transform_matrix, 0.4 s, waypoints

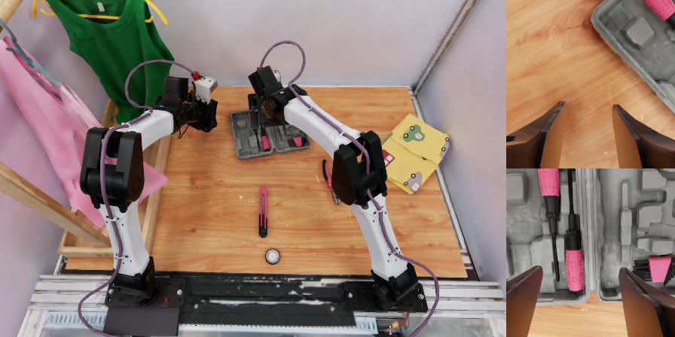R 497 -11 101, 61 9 -79, 15 -99 0, 68. L 517 179 86, 65 -42 -63, -52 -85 3, 41. Camera -118 11 854, 51 3 -86, 2 -100 -2
right matrix: 0.778 0.155 0.608 0.497 0.125 -0.988 0.091 -0.011 0.615 0.005 -0.788 0.101; gripper: 0.068
left matrix: 0.551 -0.523 0.651 0.517 -0.307 -0.852 -0.425 0.179 0.776 0.034 -0.630 0.086; gripper: 0.041

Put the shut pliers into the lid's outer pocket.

right matrix: 0.694 0.122 0.710 0.469 0.079 -0.993 0.093 -0.059 0.716 -0.008 -0.698 0.113; gripper: 0.069
left matrix: 0.524 -0.497 0.691 0.521 -0.291 -0.868 -0.403 0.187 0.800 0.010 -0.599 0.103
